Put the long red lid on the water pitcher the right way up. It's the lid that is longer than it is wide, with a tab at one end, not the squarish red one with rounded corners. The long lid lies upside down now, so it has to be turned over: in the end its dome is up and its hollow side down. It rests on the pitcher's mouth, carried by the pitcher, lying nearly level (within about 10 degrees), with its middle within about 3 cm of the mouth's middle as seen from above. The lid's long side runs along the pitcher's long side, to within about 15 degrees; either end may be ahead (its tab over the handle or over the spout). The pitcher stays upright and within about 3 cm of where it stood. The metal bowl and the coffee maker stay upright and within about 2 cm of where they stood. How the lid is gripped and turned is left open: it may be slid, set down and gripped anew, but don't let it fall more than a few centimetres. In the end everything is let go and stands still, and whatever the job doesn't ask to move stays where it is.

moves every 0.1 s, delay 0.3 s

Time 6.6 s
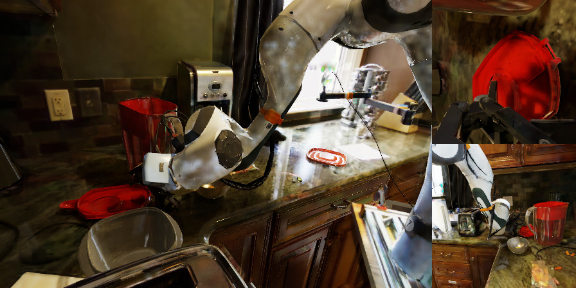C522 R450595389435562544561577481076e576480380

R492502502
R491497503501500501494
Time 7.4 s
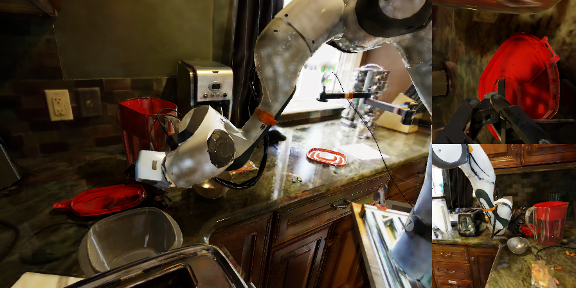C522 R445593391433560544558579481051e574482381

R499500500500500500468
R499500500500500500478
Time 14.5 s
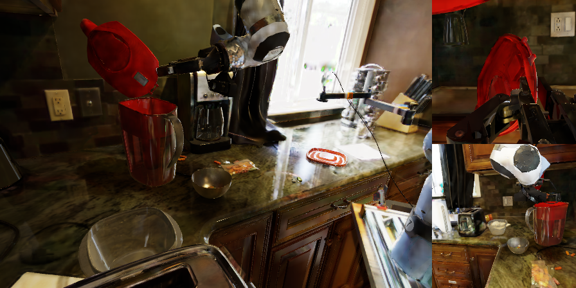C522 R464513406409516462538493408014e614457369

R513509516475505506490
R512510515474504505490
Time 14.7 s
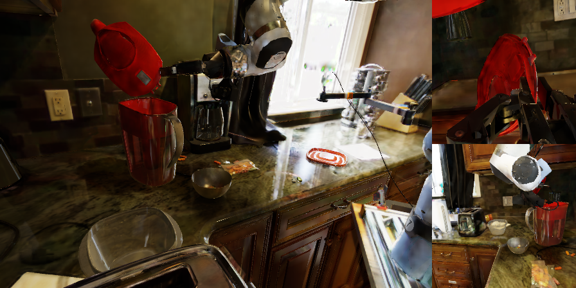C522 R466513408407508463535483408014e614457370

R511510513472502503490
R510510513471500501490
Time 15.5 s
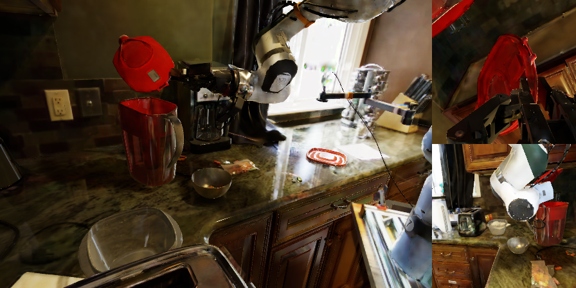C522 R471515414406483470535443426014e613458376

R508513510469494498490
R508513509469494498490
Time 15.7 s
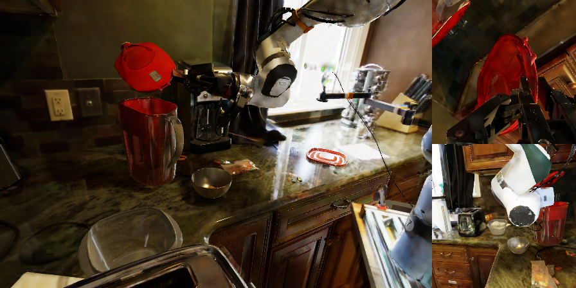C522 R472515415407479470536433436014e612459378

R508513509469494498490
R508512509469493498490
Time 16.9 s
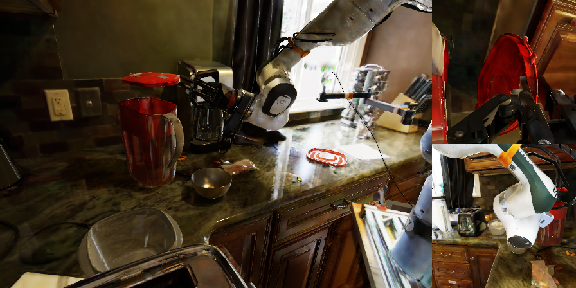C522 R475519421410463479540408493014e609462387

R503507500494497498490
R503507500495497499490
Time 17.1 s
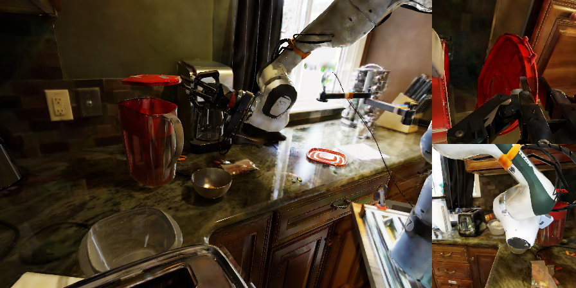C522 R475519421410462480539408497014e609462387

R503507500495498499490
R503507500496498499490
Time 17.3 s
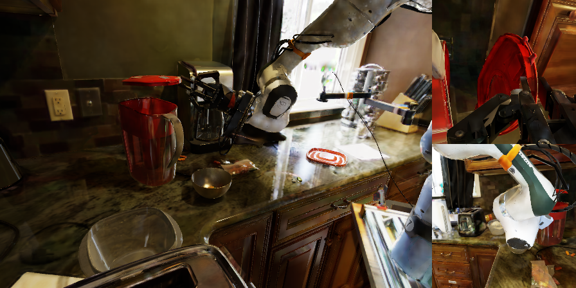C522 R475519421410462480539408498014e609462387

R502506500498498499490
R501503499
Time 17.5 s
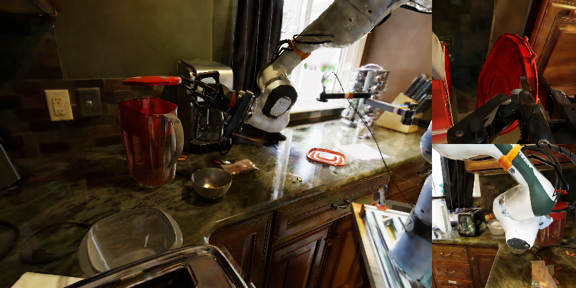C522 R475520421410462480539408500014e609462388

R500501498
R500500497
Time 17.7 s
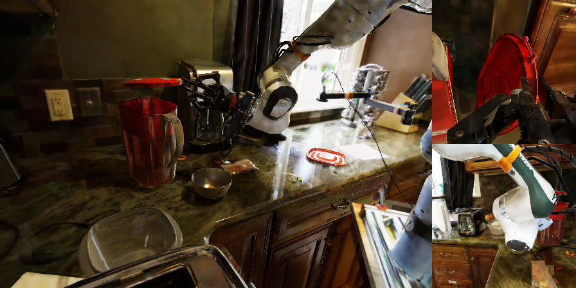C522 R476521422410462481539408502014e609462388

R499500497
R499500498
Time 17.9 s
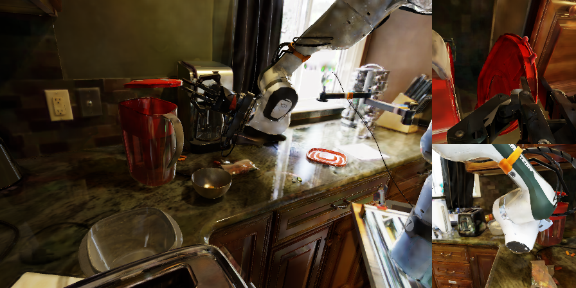C522 R476521422410462481539408503014e609463388

hold
hold
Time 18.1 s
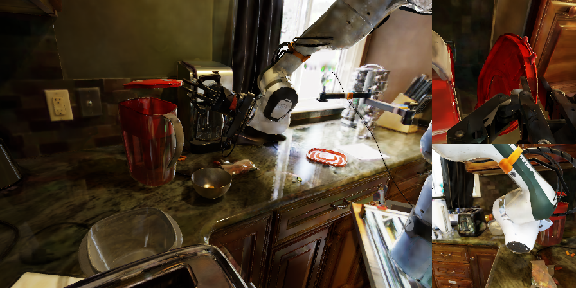C522 R476521422410462480538408503014e609463388

hold
hold
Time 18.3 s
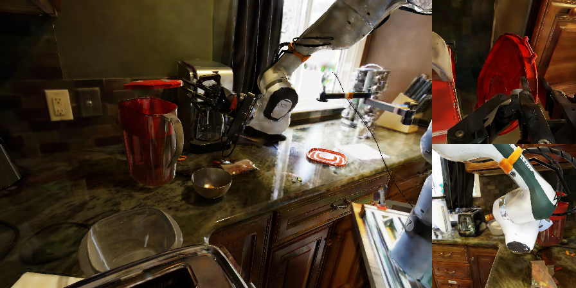C522 R476522421410462479538408503014e609463388

R499498501
hold
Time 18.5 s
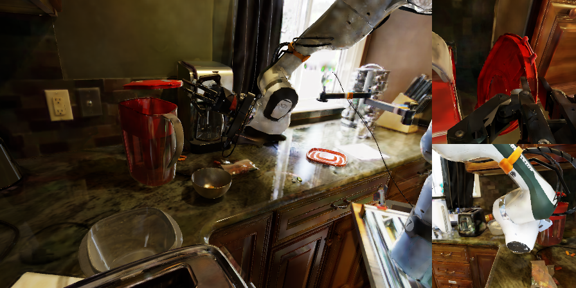C522 R476522421410462479538408503014e609463388

hold
hold
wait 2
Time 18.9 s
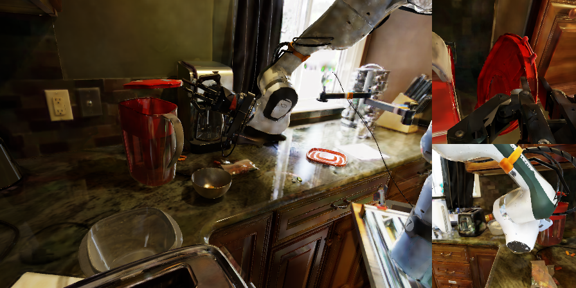C522 R476521421410462479538408502014e609463388

hold
R499507500500501500490
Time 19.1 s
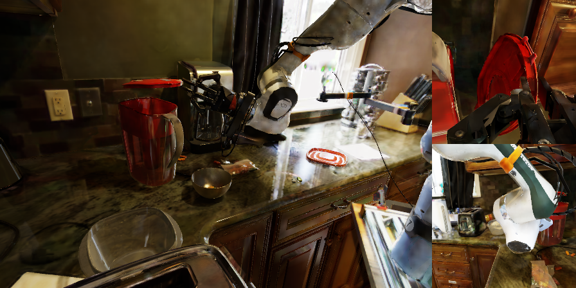C522 R476521421410462479538408502014e609463388

R498514500500502500490
R497525500501503501490
R497535501502505502490
R497537502502505503490
R498534502502504504490
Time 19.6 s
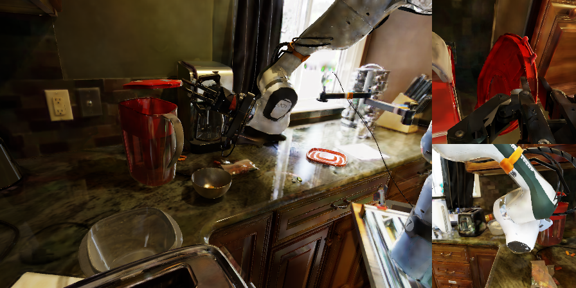C522 R476523421410462479538408502014e608463389

R499526503502503505490
R498519503503502505490
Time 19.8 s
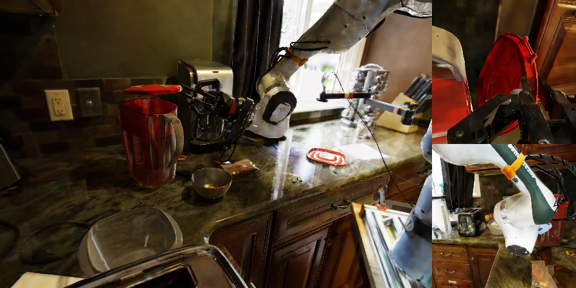C522 R475528421409463480538408501014e607465392

R498514503502502503490
R498512502
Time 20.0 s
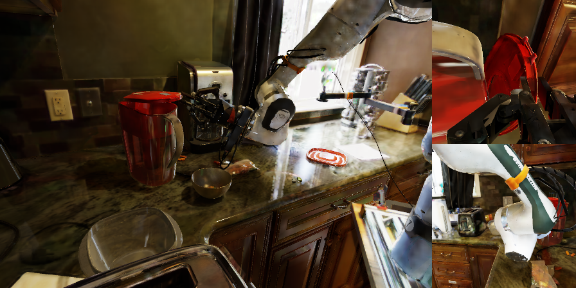C522 R476532421410461481540408500014e605467395

R499511501500501500490
R500512501
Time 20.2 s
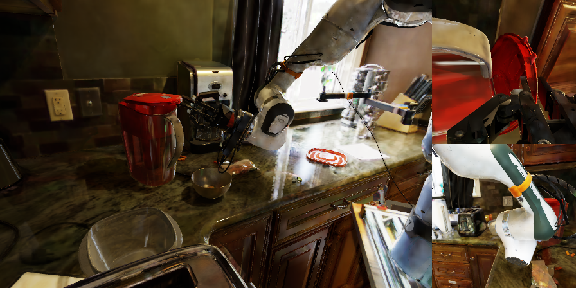C522 R476534421411459481542409499014e604468397

R500514501499501498514
R501515501499501497505
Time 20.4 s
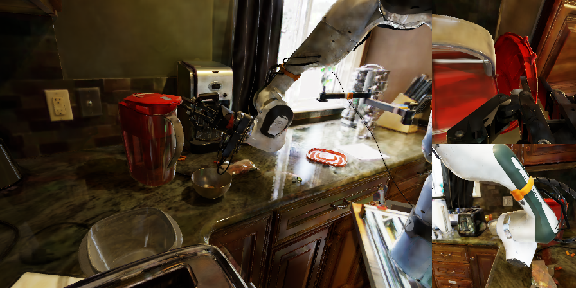C522 R476534421411459482542409499014e604469398

R501516500498501497514
R501517500498500496505
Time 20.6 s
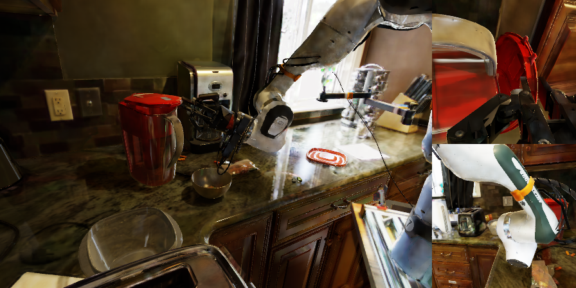C522 R476535422411459482542409499014e604469398

R503515499498502494511
R506513498497504491505
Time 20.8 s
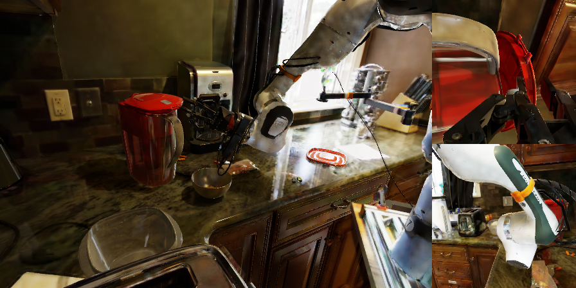C522 R476536422410460482541409499021e604469399

R509509497497507488500
R511505497497509486500
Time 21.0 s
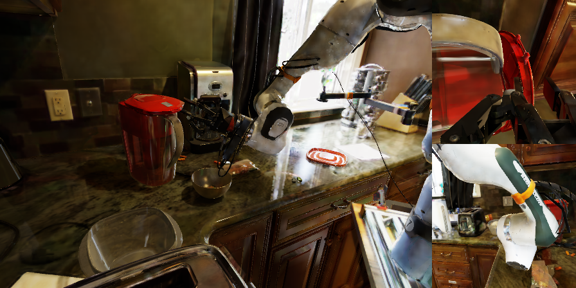C522 R476537422410460483540408500028e603470399

R513500495498509486500
R513498493498508487500
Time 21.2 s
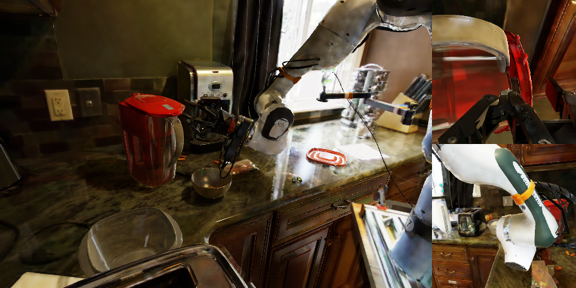C522 R476539423408464484537407500033e604469398

R515498493498509487500
R516501493498509486500
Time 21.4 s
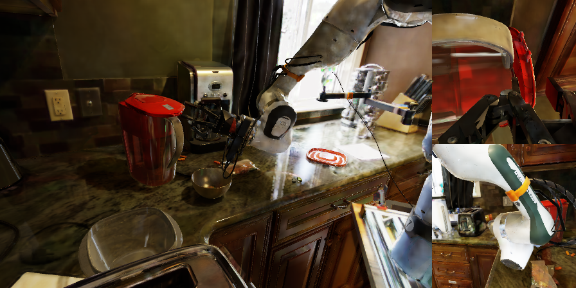C522 R477540423406469488531405500033e605466394

R514502494498508489500
R512503494498505492500
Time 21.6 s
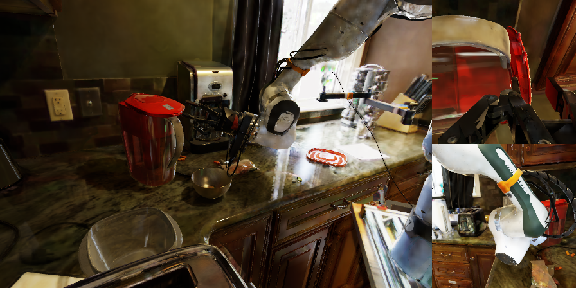C522 R478539423404473491527404499033e607463389

R509504496499504495500
R507507498499503496500
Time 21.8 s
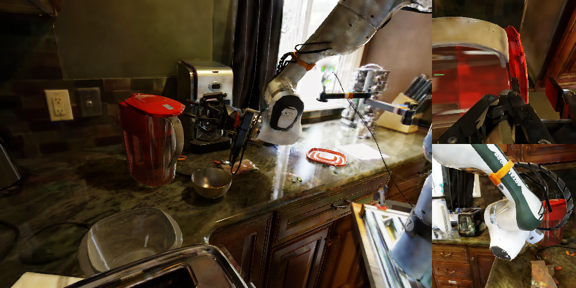C522 R479538422403478494522402499033e609461384

R506508499498503497500
R505508499498503497500
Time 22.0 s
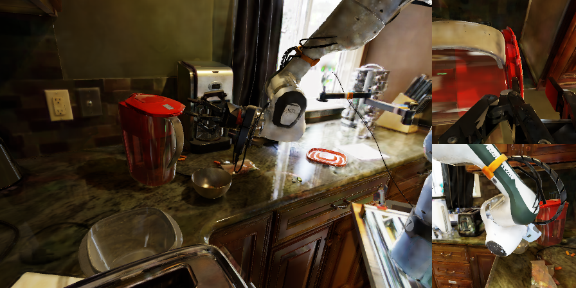C522 R480537421402480495520402498033e610460382

R504505498499503498500
R503502498
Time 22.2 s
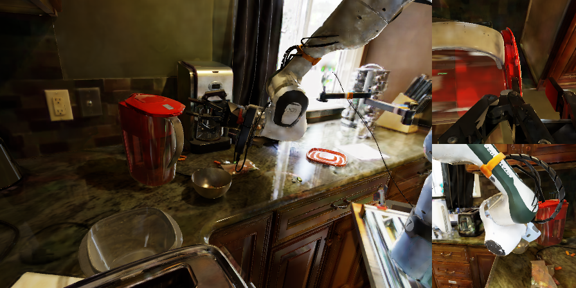C522 R480538421402481495519402499033e610460381

R502500499
R502499501
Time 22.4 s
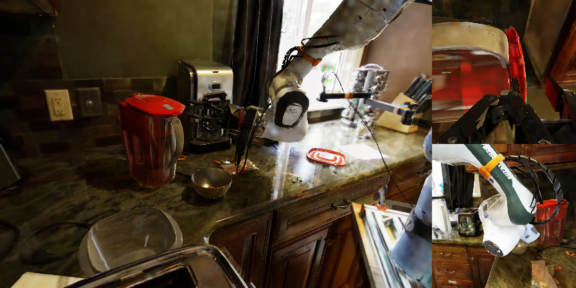C522 R481539421402482497518402500033e611460380

R501500502
hold
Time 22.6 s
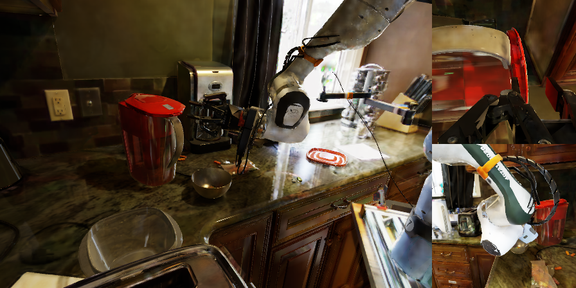C522 R481539420402483498517402500033e611459380

hold
hold
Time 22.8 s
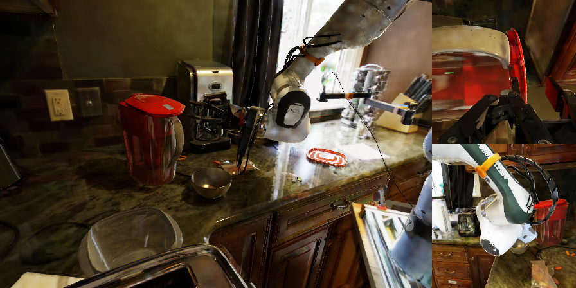C522 R481539421402483498517402499033e611459379

hold
hold
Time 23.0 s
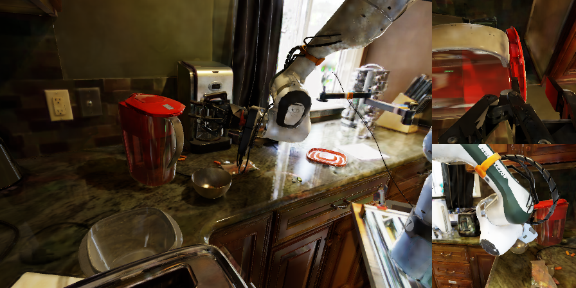C522 R482539421402483498517402499033e611459379

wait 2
R499501501500501498492
R498501501499503495492
R497501501499506491480
R497498500499508488486
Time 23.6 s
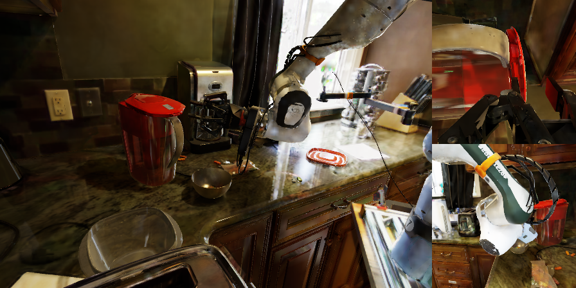C522 R482539421401483498517401499030e611459379

R495494499499508488480
R493491499498507489489
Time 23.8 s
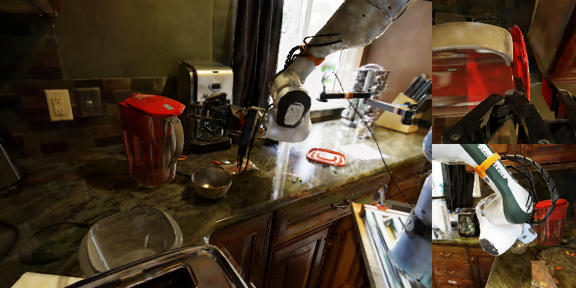C522 R481541422401487501513401500021e612459378

R488490501498504493490
R485492504498502496500
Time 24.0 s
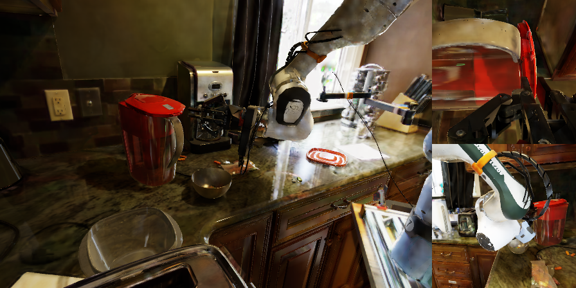C522 R481542422400493506506400499010e613458374

R486494505498501498500
R486497507497501499500
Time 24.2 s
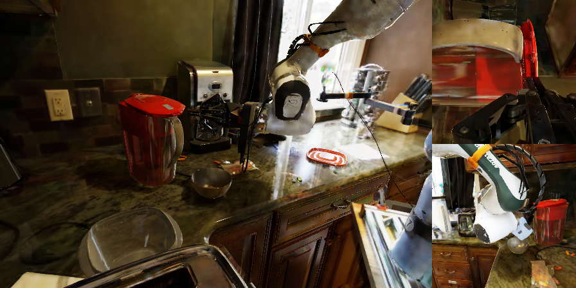C522 R480541421400498509502400498000e613457371

R485499506497501500500
R484500506497500500500
